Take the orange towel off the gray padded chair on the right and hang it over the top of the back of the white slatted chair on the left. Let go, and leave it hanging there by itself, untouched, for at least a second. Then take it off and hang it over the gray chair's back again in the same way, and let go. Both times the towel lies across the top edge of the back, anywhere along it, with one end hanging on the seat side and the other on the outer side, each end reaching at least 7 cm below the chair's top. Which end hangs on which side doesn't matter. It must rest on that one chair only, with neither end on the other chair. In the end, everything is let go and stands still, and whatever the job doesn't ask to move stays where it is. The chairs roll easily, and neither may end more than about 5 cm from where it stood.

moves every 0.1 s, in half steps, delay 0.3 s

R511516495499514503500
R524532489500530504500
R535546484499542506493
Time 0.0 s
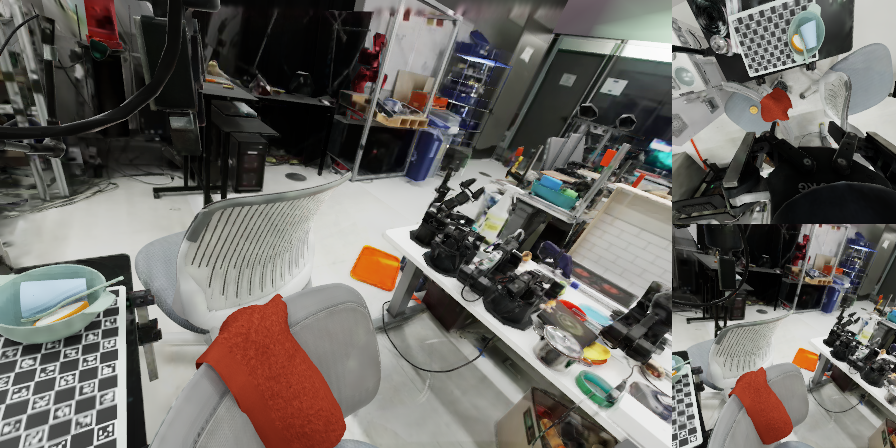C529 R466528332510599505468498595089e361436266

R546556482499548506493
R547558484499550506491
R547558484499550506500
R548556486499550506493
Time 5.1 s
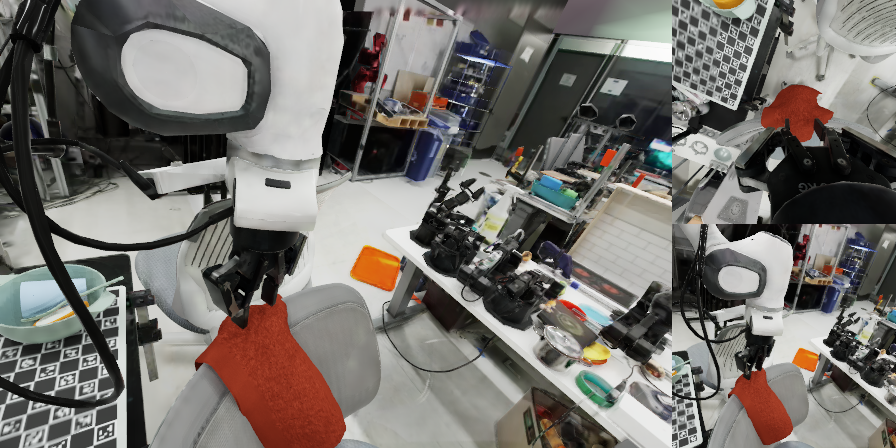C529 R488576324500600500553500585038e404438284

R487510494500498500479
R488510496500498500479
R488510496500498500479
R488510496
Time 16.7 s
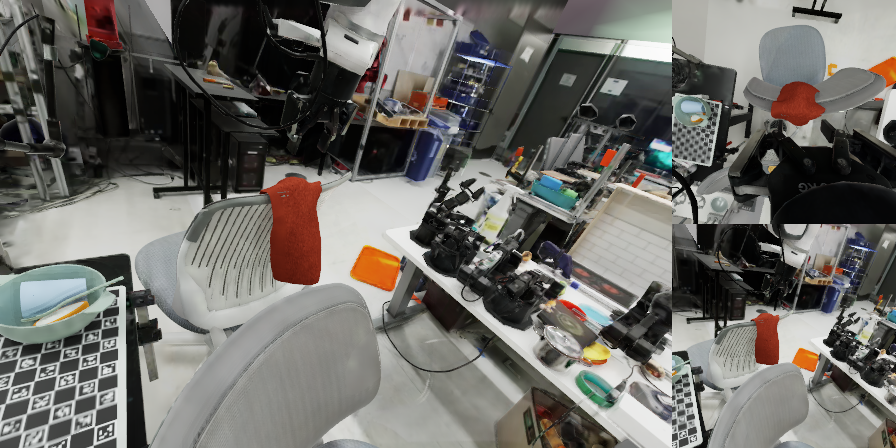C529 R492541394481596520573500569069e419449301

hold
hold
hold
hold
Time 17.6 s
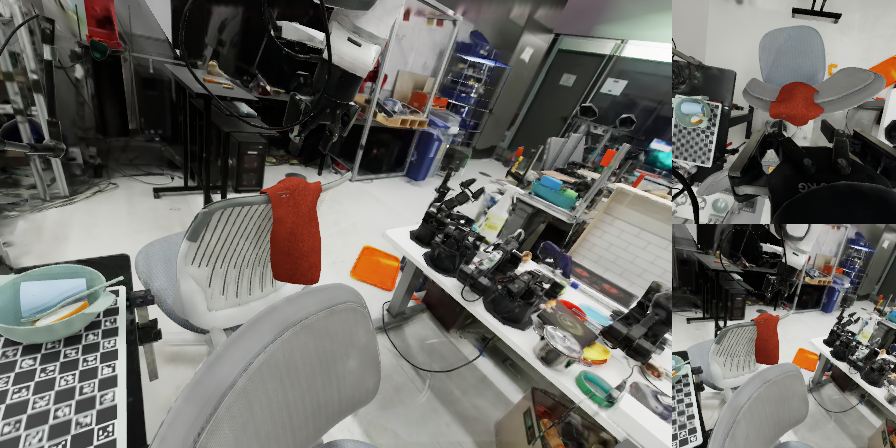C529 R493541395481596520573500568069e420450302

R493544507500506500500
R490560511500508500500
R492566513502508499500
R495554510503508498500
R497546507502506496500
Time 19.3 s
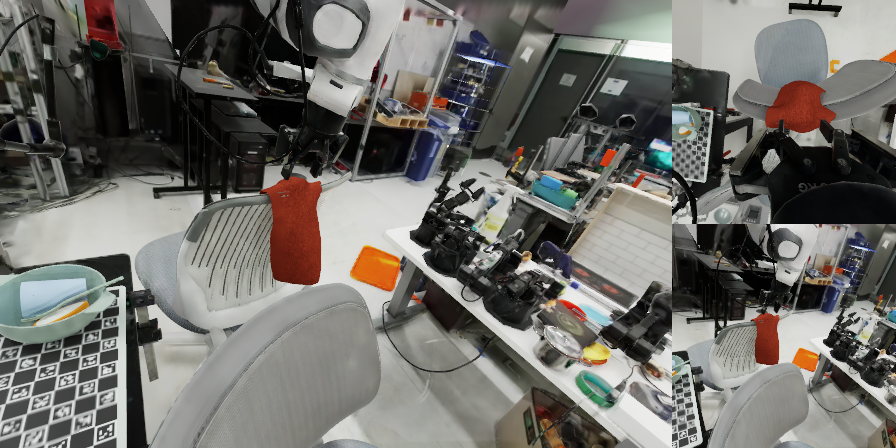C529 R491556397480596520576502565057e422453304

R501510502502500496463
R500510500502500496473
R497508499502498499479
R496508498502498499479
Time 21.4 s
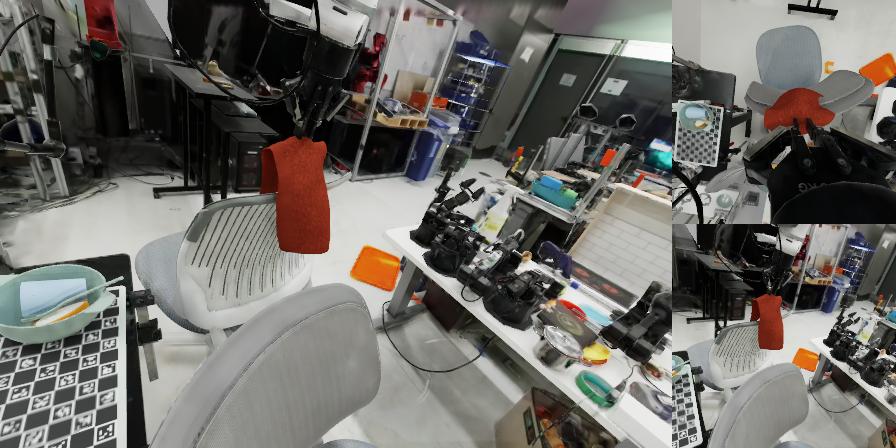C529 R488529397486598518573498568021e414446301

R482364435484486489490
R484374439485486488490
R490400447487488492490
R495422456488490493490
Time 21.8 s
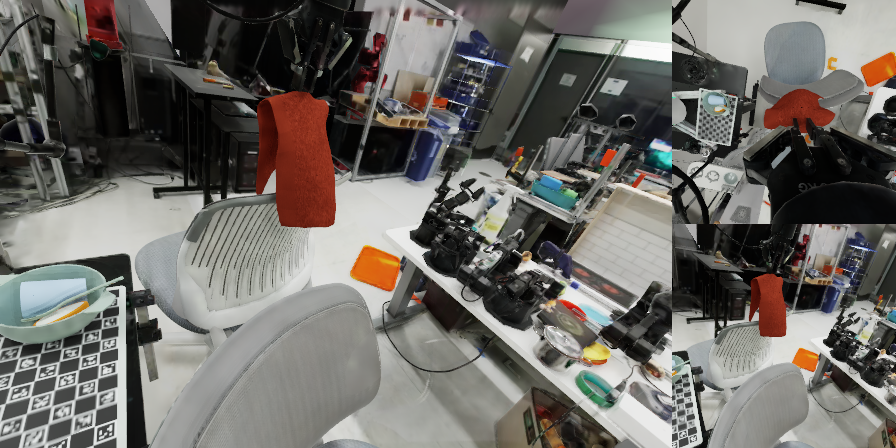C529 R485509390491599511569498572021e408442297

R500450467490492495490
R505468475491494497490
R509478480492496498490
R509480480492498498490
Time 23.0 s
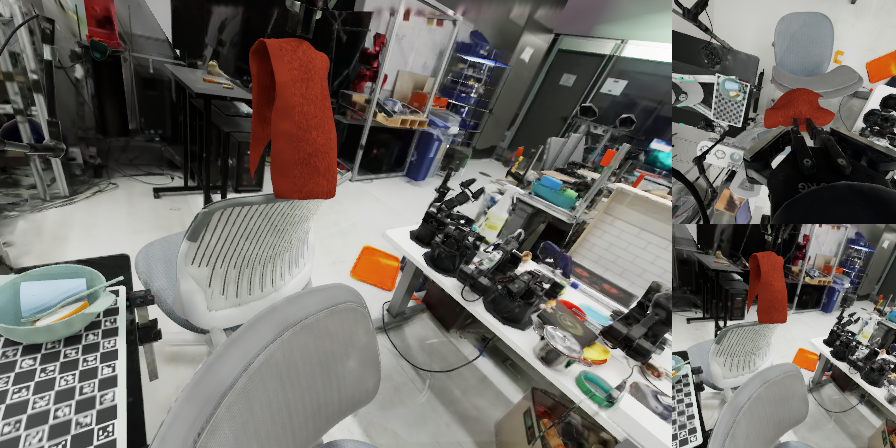C529 R483494382495600504565500576021e404440295

hold
hold
hold
hold
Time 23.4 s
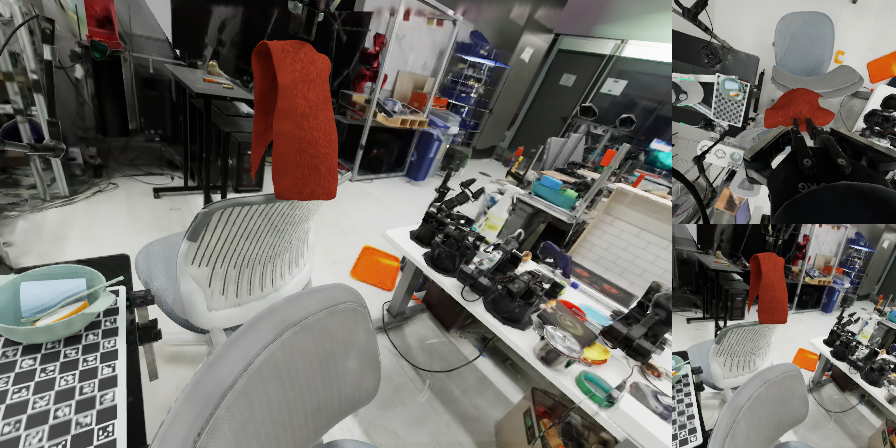C529 R484495383494600504565501576020e404440295

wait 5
R501502468500498500490
R505502437499496498490
R509504411499494498490
R503506420
R500508415501494497490
R496510412501494497490
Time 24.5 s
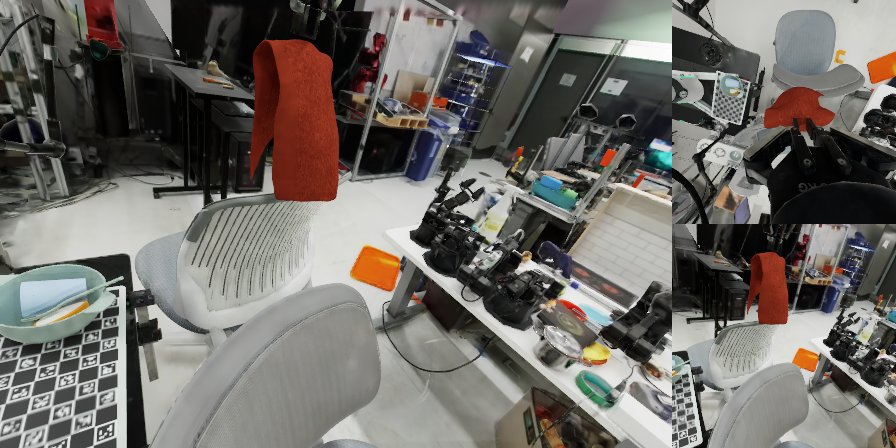C529 R486495378495600503564501577020e403440294

R499514406502492496490
R497512426502494496490
R501514423504494495490
R501514421504494495490
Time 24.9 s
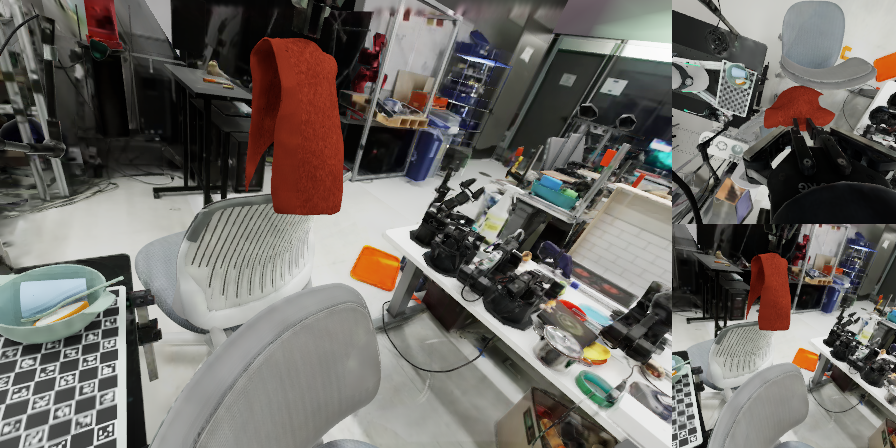C529 R487494365495600501561502579020e399437289

R505516411504494495490
R502516430504496495490
R503516427504496495490
R503516424503494493490
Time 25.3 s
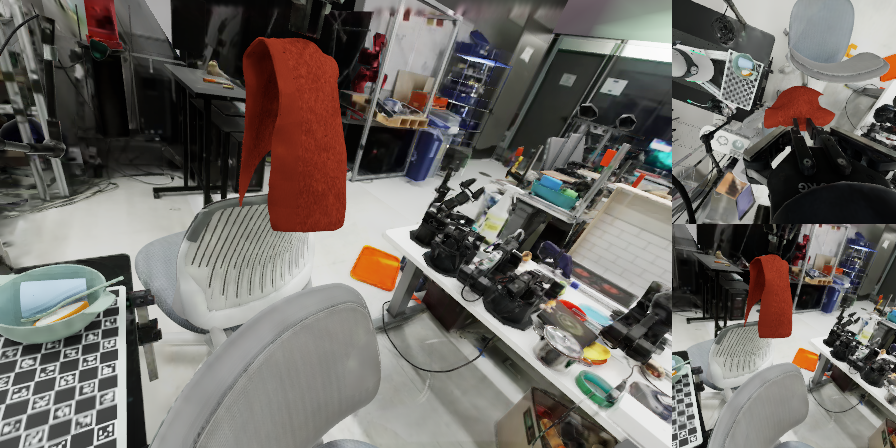C529 R488495353496600500559502581020e394436285

R506516413503492493490
R507514429503494493490
R505526427501494494490
R505540427500494493490
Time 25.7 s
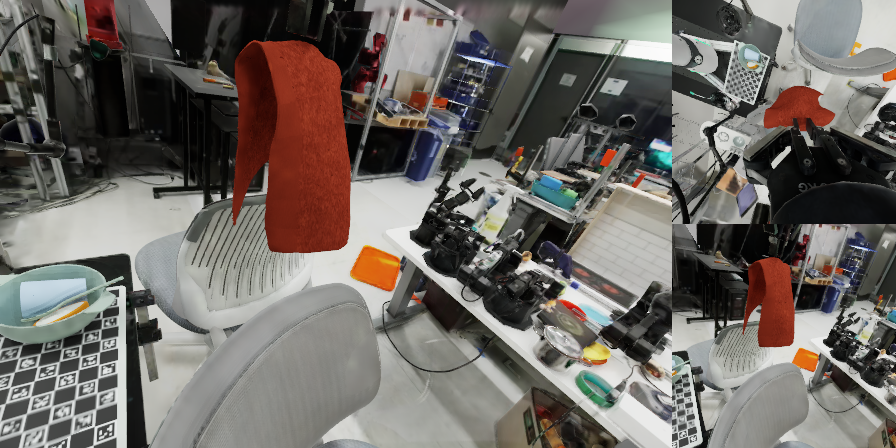C529 R489496342496600500556502583020e389435281

R507552419500494493490
R505544437500494493490
R502558451501496494490
R500572464502496492490
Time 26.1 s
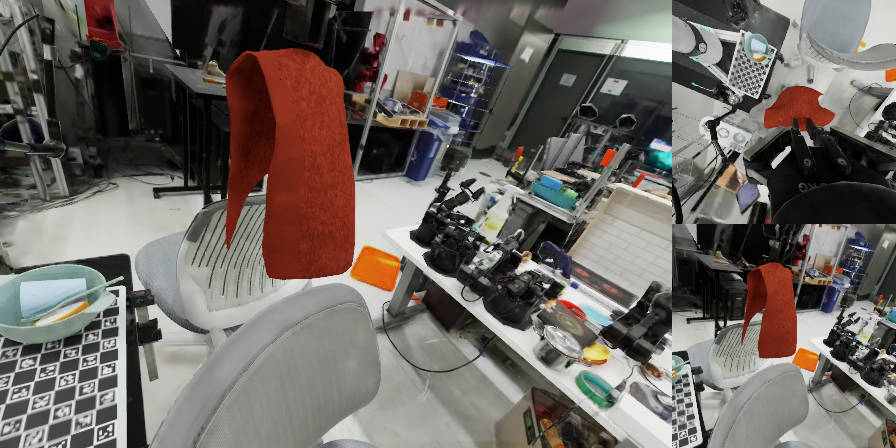C529 R491499331497600500554502584020e386434278

R500590467500496493490
R499574472501498494490
R497578481
R499582487501500494490
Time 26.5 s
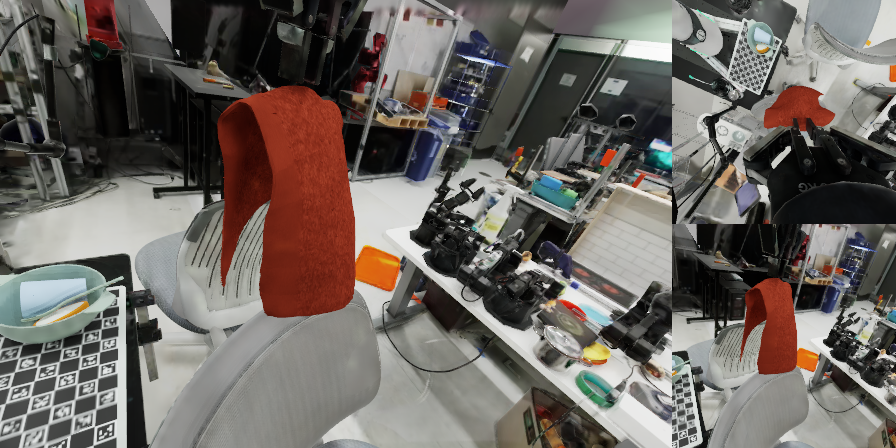C529 R491507325497600500552502585020e384434276

R497592492501500494490
R498576494501500494490
R500580496
R501586497
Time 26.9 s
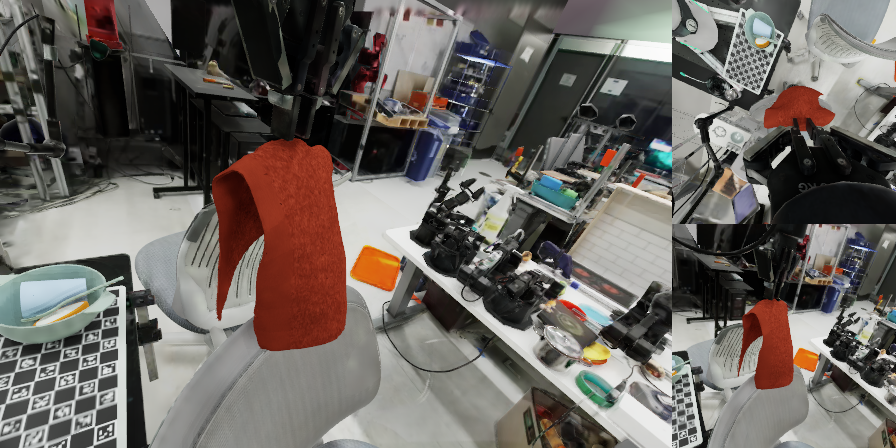C529 R491519323497600499552502585020e384434276

R502598499
R502582499
R500584500
R498586501
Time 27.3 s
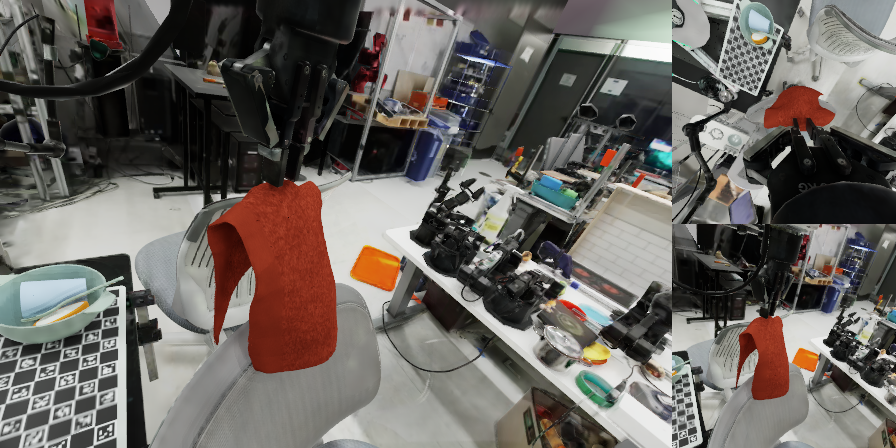C529 R490530323498600500552501585020e385434277

R497596502
R495578503
R494582506
R494586506
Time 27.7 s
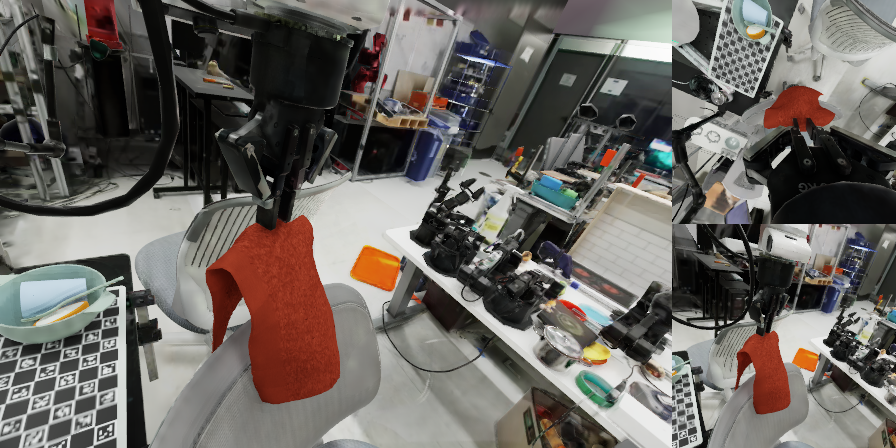C529 R490542322498600500552501585020e388434278

R494596506
R496578505
R496576505
R499568506
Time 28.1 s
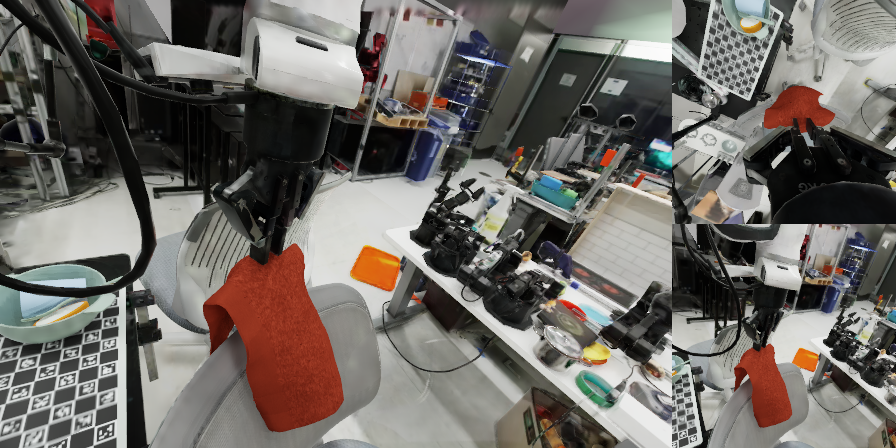C529 R489554323498600500552501586020e393435280

R498564504
R496558505
R496550505
R496542505
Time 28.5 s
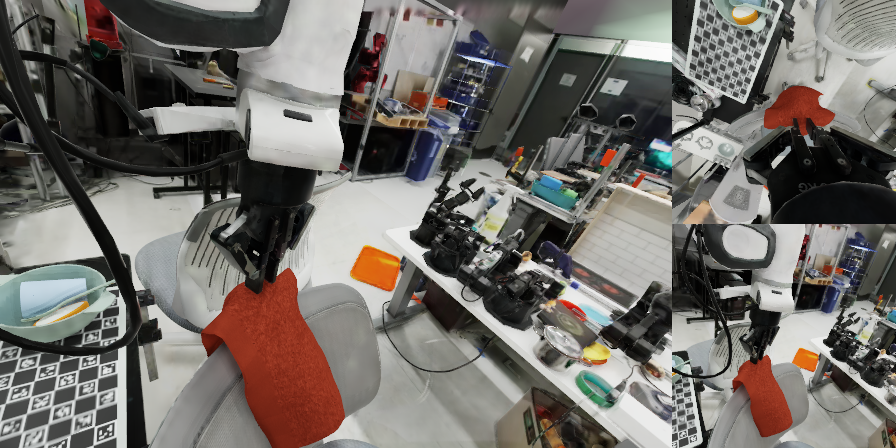C529 R489564323498600500551501586020e397436282

R498534504
R498526504
R498522504
R499524503
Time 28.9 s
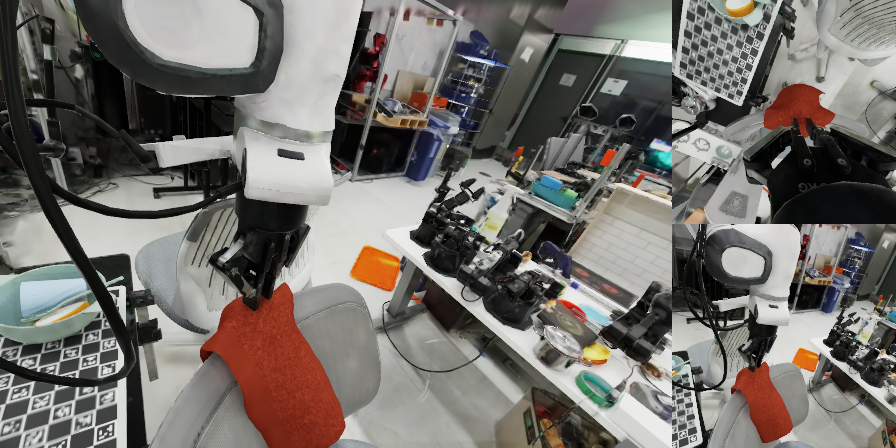C529 R488570323498600500551501586020e401437284

R498528501
R500526500
R498524501
R500520500
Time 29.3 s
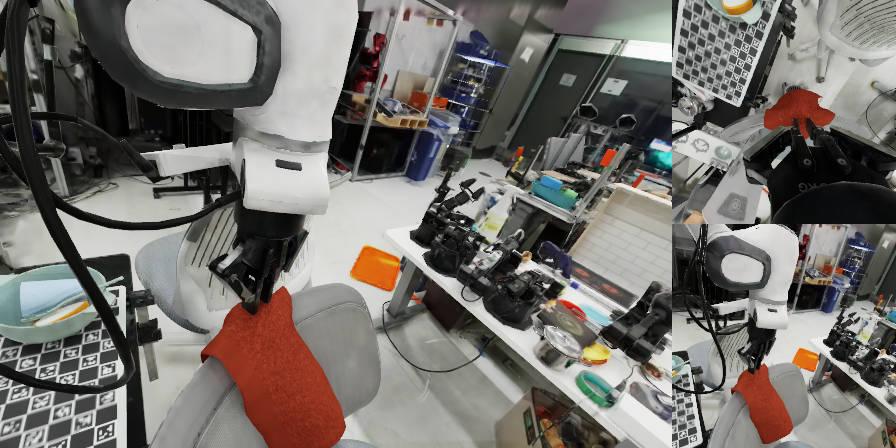C529 R488572324498600500551501586020e402437284

R500518500501504494540
R502516499501504494540
R502514499501504494540
R499512498501504497539
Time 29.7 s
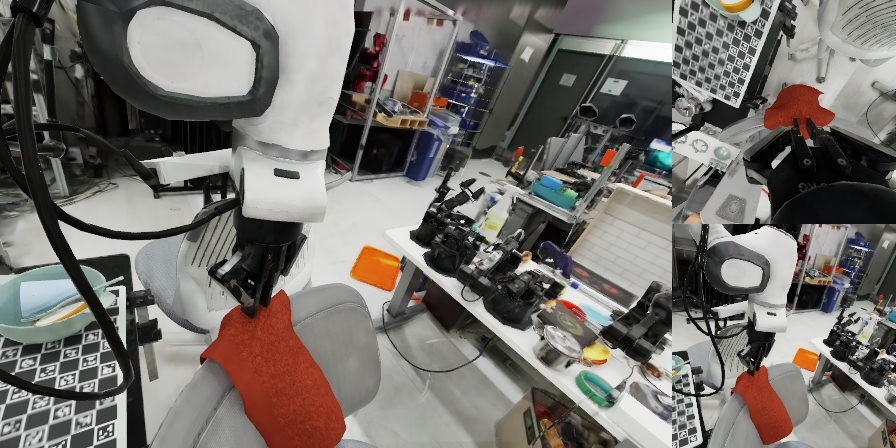C529 R488573324498600500551501586020e403438285

R499510498501504497530
R498508497501504497521
R498504497499504498512
hold
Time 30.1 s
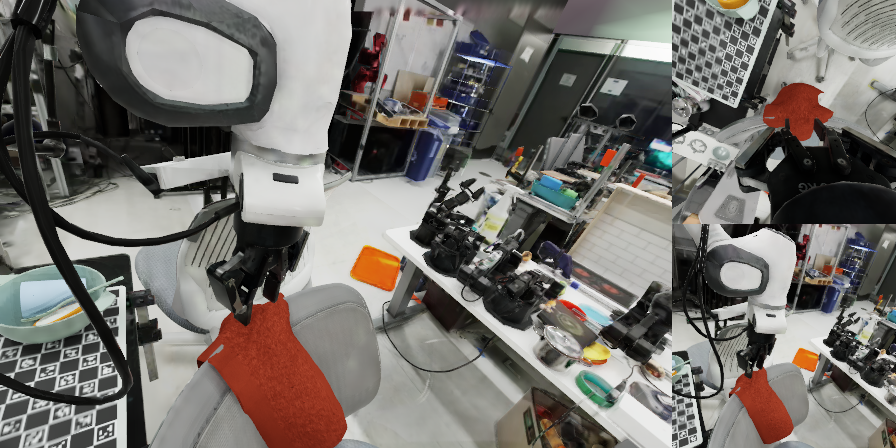C529 R488574324499600500551500586056e404438285

hold
hold
hold
hold
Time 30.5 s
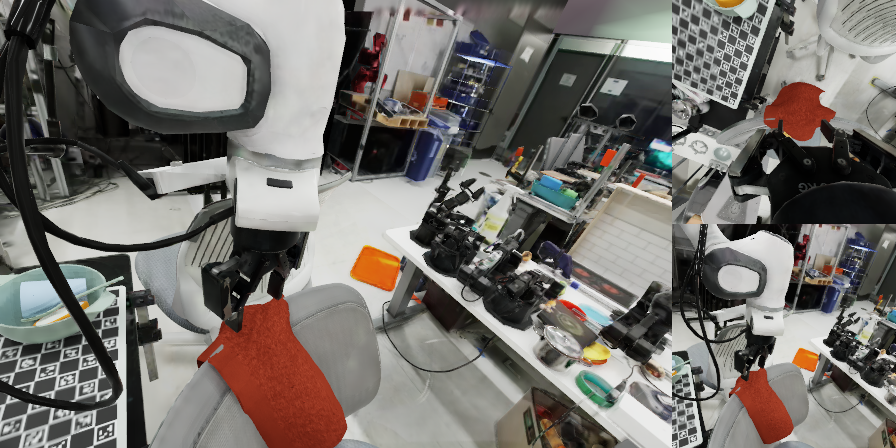C529 R488575324500600500552500585069e404438285

hold
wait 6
R500452500500498500510
R500408500500498500510
R498380501500498500518
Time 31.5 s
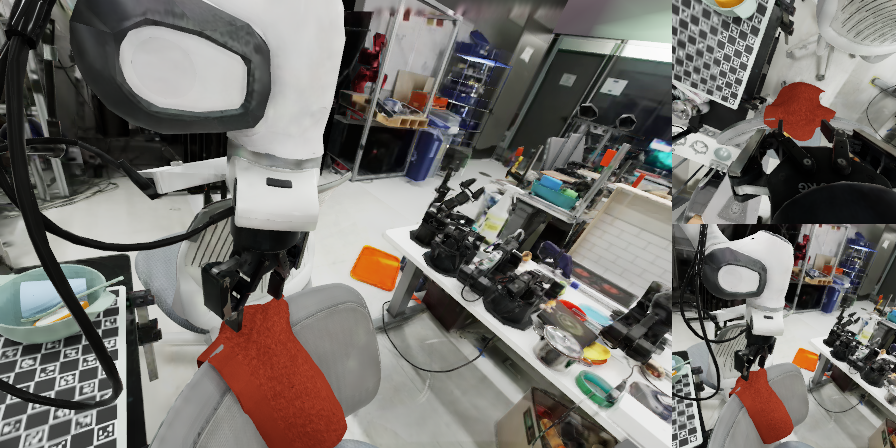C529 R488575324500600500552500585069e403438284

R496368500501500502510
R493392500501500502509
R490422499
R491460501
